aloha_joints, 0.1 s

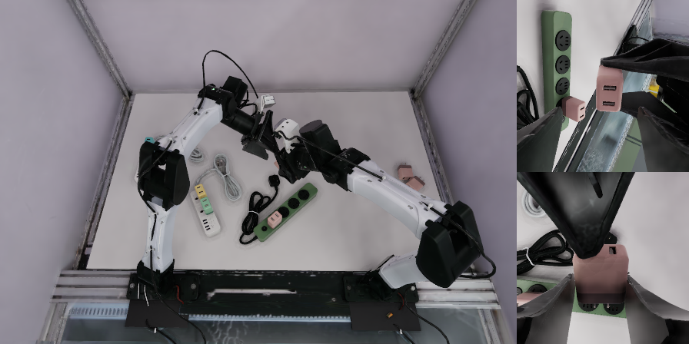R joints 37 84 64 -23 -10 -8, 307 -47 173, 49 58 -65, 76 -65 0, 41. L joints -24 127 117 -65 58 -6, 344 -1 191, -21 -83 -51, -33 -44 84, 65. Camera -152 10 945, 49 3 -87, 1 -100 -3
[-0.414, 2.209, 2.039, -1.139, 1.009, -0.109, 0.79, 0.640, 1.461, 1.121, -0.398, -0.171, -0.145, 0.49]

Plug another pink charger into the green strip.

[-0.403, 2.218, 2.061, -1.182, 1.058, -0.095, 0.78, 0.640, 1.461, 1.121, -0.397, -0.171, -0.146, 0.00]
